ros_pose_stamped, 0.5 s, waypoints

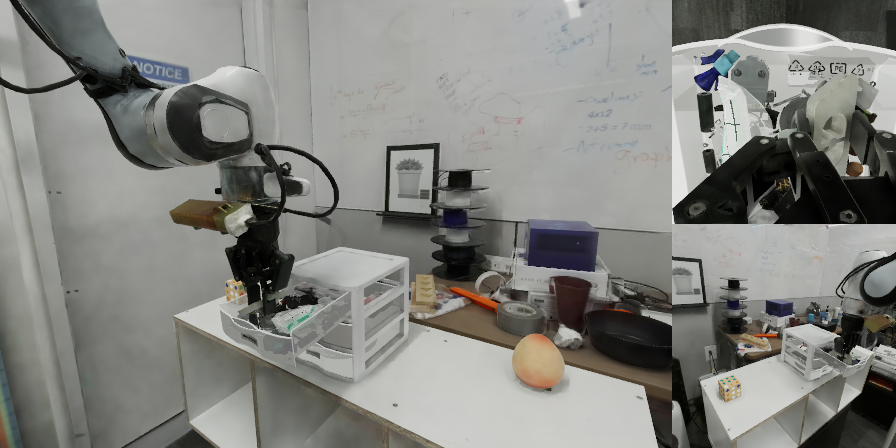R 530 22 149, 0 0 -100, -3 100 0, 34. Camera 222 -392 366, 76 63 -18, 63 -78 -3
pose: {position: {x: 0.5298, y: 0.0225, z: 0.1493}, orientation: {x: -0.015, y: 1.000, z: 0.001, w: 0.002}}
gripper: {position: 0.0340}

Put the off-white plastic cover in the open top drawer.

pose: {position: {x: 0.5298, y: 0.0225, z: 0.1433}, orientation: {x: -0.017, y: 1.000, z: -0.001, w: 0.001}}
gripper: {position: 0.0048}
